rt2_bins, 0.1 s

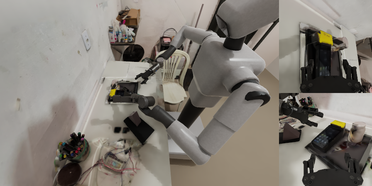R 437 -154 89, 69 70 -21, 69 -71 -9, 72. L 547 12 102, 67 -57 -49, -3 -67 74, 72. Camera 390 522 721, 4 -65 -76, -100 -7 0

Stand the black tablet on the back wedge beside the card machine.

0 126 128 128 127 129 126 0 128 128 128 128 128 128 0
